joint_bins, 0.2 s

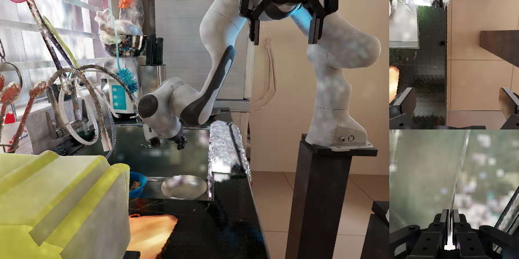R joints 22 49 -7 -98 -41 107 -14, 551 -255 -44, -21 -78 -59, 31 -62 72, 5. L joints 0 -43 1 -147 0 103 45, 319 254 312, -2 -1 -100, -100 -2 2, 85. Camera 432 704 296, 7 -95 -29, -100 -7 0

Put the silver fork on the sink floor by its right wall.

126 141 128 143 129 127 128 0 128 128 128 128 128 128 128 255
